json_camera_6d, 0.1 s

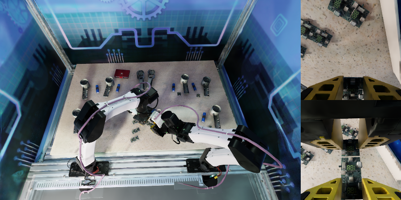R 20 145 889, -62 2 79, 55 -71 45, 24. L -29 122 909, 10 58 81, 53 -72 45, 24. Camera 901, 0 -54 -84
{"right": {"position": [0.020, 0.145, 0.889], "rotation": [-0.564, -0.708, -0.426, 0.547, -0.706, 0.449], "gripper": 0.024}, "left": {"position": [-0.029, 0.122, 0.909], "rotation": [-0.839, -0.384, 0.386, 0.534, -0.716, 0.450], "gripper": 0.024}}

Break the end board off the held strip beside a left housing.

{"right": {"position": [0.020, 0.145, 0.889], "rotation": [-0.564, -0.708, -0.426, 0.547, -0.706, 0.449], "gripper": 0.014}, "left": {"position": [-0.043, 0.114, 0.909], "rotation": [-0.845, -0.483, 0.230, 0.532, -0.711, 0.460], "gripper": 0.017}}
